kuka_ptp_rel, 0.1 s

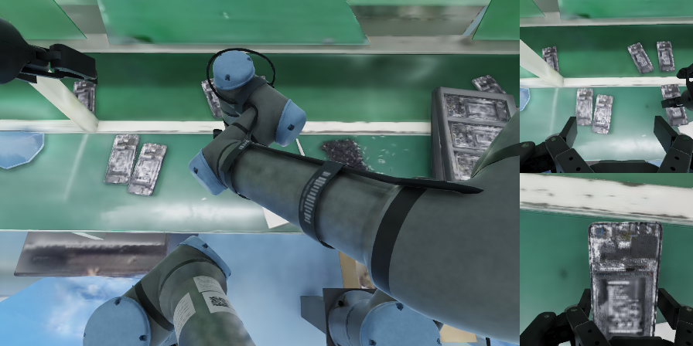R joints -42 -105 -115 -50 90 41, 438 51 63, 0 0 -100, 11 -99 0, 75. L joints -46 -54 -111 -83 71 40, 375 303 418, 47 2 -88, 1 -100 -2, 88. Camera 76 -4 749, 39 1 -92, 1 -100 -1

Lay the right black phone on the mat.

R: PTP_REL {A1 2.15, A2 -0.79, A3 -0.02, A4 0.74, A5 0.01, A6 3.38}
R: GRIP(34.9)
